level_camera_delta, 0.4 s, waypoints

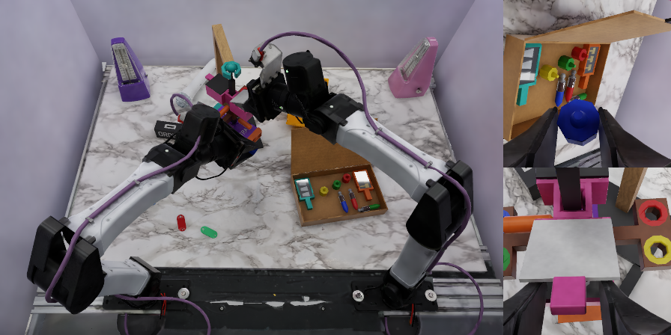R 10 667 567, -69 41 60, 66 0 75, 30. L 6 732 476, 53 57 62, 49 -81 32, 23. Camera 936, 1 87 50, 100 -1 0

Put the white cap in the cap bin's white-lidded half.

R529496478503499501499 L500500500500500500488
